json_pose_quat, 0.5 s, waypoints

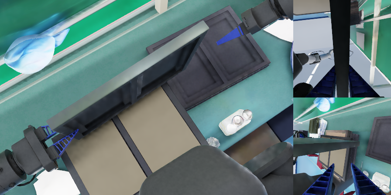R 341 -332 435, 26 69 -68, 16 -72 -67, 39. L 355 111 394, 6 -100 -8, 100 5 9, 24. Camera 146 22 1124, 23 -15 -96, -53 -85 0
{"right": {"position": [0.341, -0.332, 0.435], "rotation": [0.372, -0.915, -0.027, -0.155], "gripper": 0.039}, "left": {"position": [0.355, 0.111, 0.394], "rotation": [0.512, 0.527, 0.512, -0.444], "gripper": 0.024}}

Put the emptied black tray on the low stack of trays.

{"right": {"position": [0.348, -0.288, 0.435], "rotation": [0.206, -0.955, -0.047, -0.209]}, "left": {"position": [0.367, 0.056, 0.394], "rotation": [0.364, 0.351, 0.638, -0.581], "gripper": 0.006}}
